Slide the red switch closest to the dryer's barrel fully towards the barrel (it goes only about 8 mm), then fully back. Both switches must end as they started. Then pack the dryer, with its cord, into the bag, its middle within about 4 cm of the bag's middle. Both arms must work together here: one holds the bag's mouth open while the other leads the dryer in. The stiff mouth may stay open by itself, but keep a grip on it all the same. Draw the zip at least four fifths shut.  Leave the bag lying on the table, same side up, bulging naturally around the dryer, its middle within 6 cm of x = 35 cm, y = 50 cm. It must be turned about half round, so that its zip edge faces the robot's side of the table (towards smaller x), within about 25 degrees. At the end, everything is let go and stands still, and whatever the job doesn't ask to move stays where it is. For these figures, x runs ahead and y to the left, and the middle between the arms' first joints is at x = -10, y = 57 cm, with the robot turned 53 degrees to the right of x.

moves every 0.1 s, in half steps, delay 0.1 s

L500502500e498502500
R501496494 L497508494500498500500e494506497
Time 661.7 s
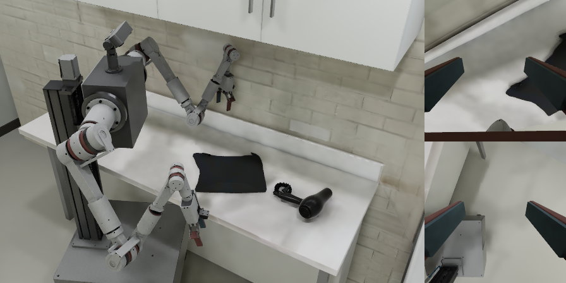C535 R489799523524597499488502401079e427794508 L514781726495600504555506417078e481775699

R501496494 L497512490500492500500e487510493
R502498496 L496518486502490500500e483514492
R502498496 L496524482502488500500e477518493
R502498496 L496528478502484500500e473522491
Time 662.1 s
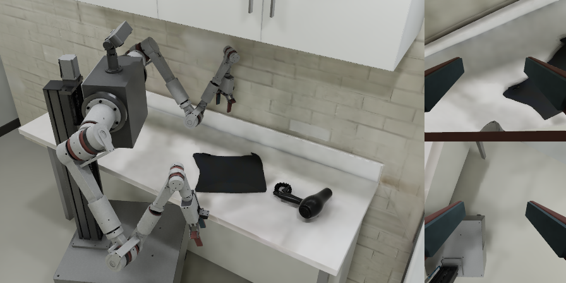C535 R489799523524597499488502401079e427794508 L514784724494600505563508423078e479777698

L493532475502482498500e471524491
L491534471500480498500e467524490
L490536467500478500500e464524488
L488538463500476500500e460526488
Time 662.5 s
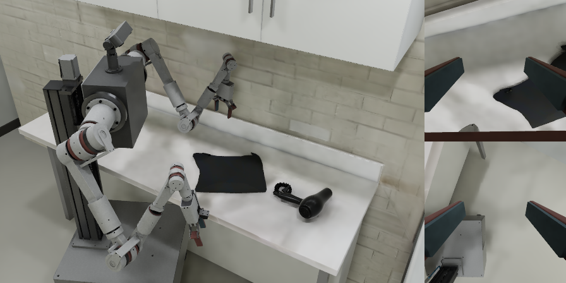C535 R489799523524597499488502401079e427794508 L513791718495600506576508435078e472782696

L485542459500476500500e456526487
L483542458498474500500e456526487
L479542454498474500500e454526487
L479540454498474500500e454524487
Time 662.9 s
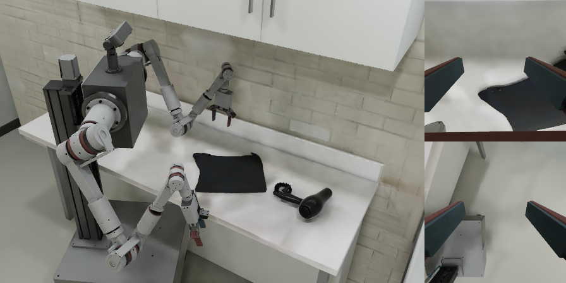C535 R489799523524597499488502401079e427794508 L510799710494600505588507453078e464787694

L474538453496474500500e452522487
L474536451494474501500e454520487
L474536451494476501500e454518489
L472532453496478502500e456516489
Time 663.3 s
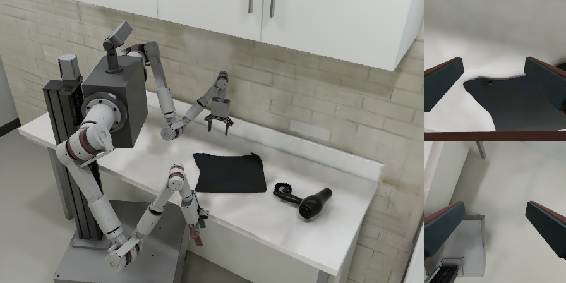C535 R489799523524597499488502401079e427794508 L506807700494600501596506473078e455791692

L471528455496478502500e460514488
L473526457494480503500e463512490
L473522461494482505500e467510492
L478518468496484502500e473508493
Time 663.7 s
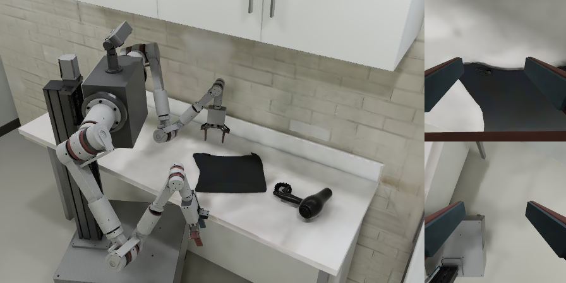C535 R489799522524597499488502401079e427794508 L501812691492600497599508489078e448794691

L481514474496488502500e475506493
L484510480496492502500e483504494
L492506487e489502495
L495502494e494500497
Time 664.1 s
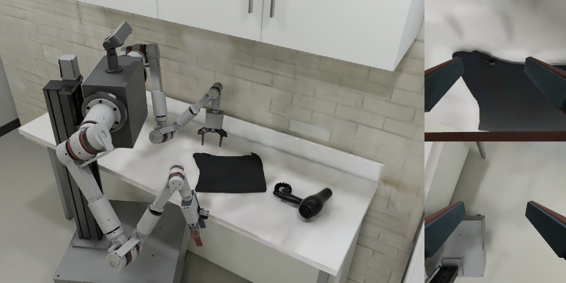C535 R489799522524597499488502401079e427794508 L498814687491599495600509496078e445795690

L498500496
hold
hold
hold
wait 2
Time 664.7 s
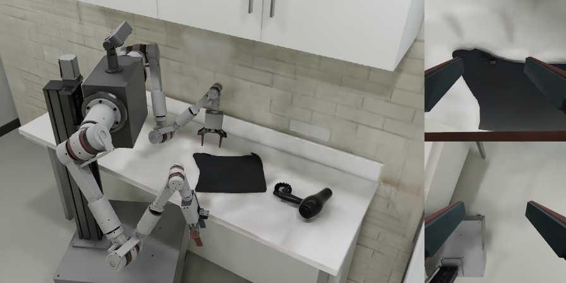C535 R489799522524597499488502401079e427794508 L498814687491599494599509496078e444795690

hold
L498506498500500500467
L496512498500500500467
L496514498500500500476e498514532
L496514498500500500495e501516542
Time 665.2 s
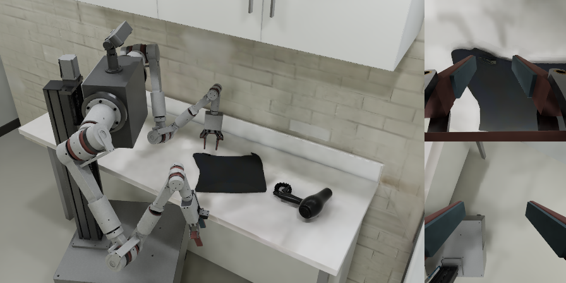C535 R489799522524597499488502401079e427794508 L497816685491599493600509496044e443796691

L498510502
L498508502
L498508500e503510530
L498508500e506510538
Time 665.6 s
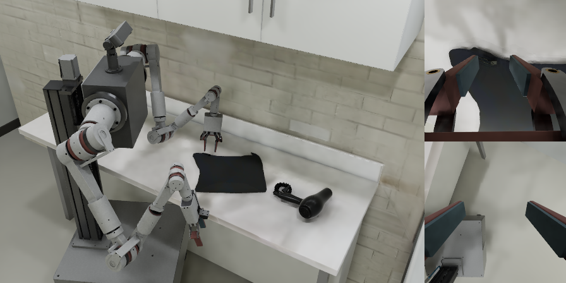C535 R489799522524597499488502401079e427794508 L497818685491599493600509496044e442798696

L498510502
L498508502
L498506500
L500506498e508506531
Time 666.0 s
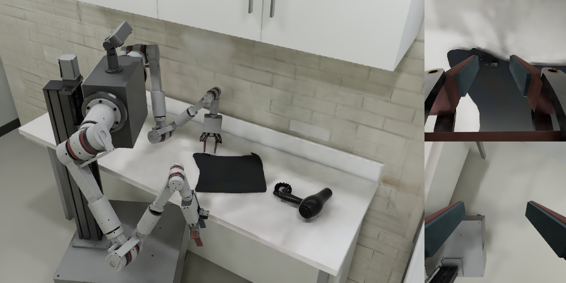C535 R489799522524597499488502401079e427794508 L497820686491599494600509495044e442799701

L498506498e510508537
L498504504
L500504502
L500504500
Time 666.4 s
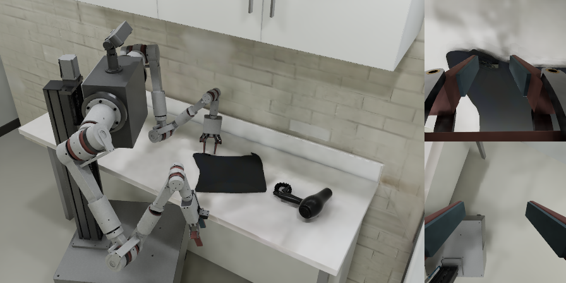C535 R489799522524597499488502401079e427794508 L497821686491599494600509496044e443801706

L498504500e505504524
L498506500e507504529
L500506502
L498504500
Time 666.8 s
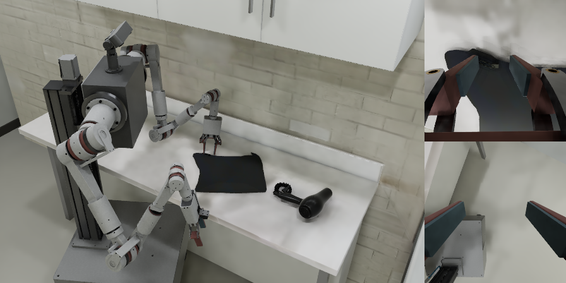C535 R489799522524597499488502401079e427794508 L496822685491599494600509496044e443801708

L498504500
L498506500
L500504500e506502521
Le508502521
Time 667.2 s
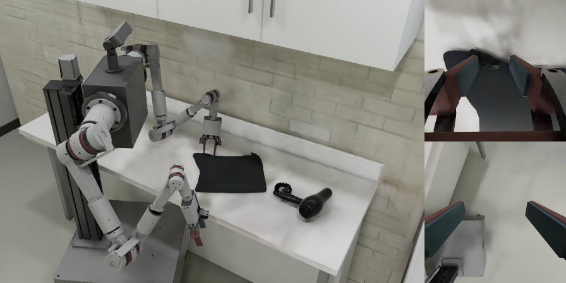C535 R489799522524597499488502401079e427794508 L496823685491599494599509496044e443801709

hold
hold
hold
L500500498500500500486
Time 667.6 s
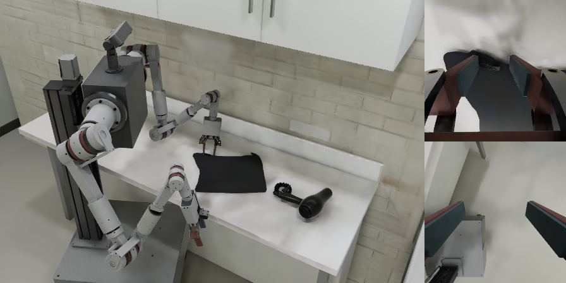C535 R489799522524597499488502401079e427794508 L496823686491599494599509496044e443802712

L500500498500500500486
L500500498500500500460
L500500500500500500469
L500500500500500500481
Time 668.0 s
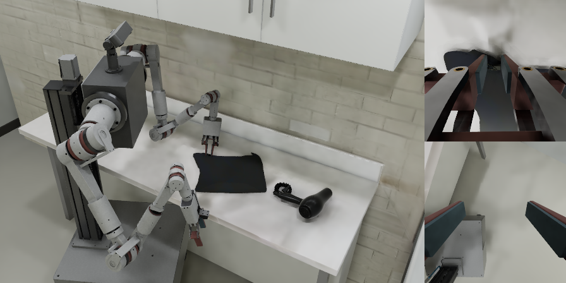C535 R489799522524597499488502401079e427794508 L496823685491599494599509495020e444802712

L500500498500500500481
L500500500500500500481
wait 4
L512500497500512500490
L524498495500524498490
L526498495500524496490
